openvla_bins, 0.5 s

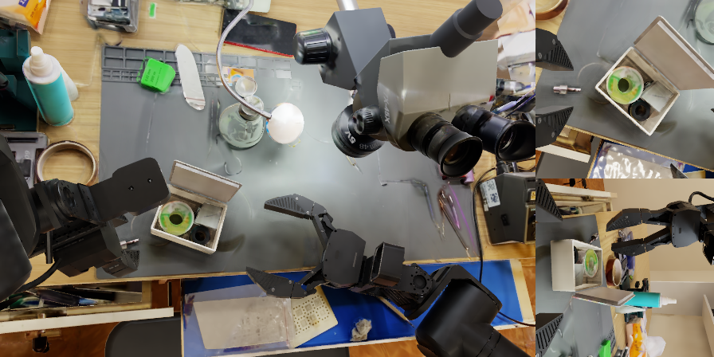R -29 86 694, -96 -26 6, 26 -90 34, 100. L -206 86 636, -2 18 98, 39 91 -16, 43. Camera 719, 26 -27 -93

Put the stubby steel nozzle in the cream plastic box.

128 128 128 128 128 128 237 125 133 141 127 129 133 67
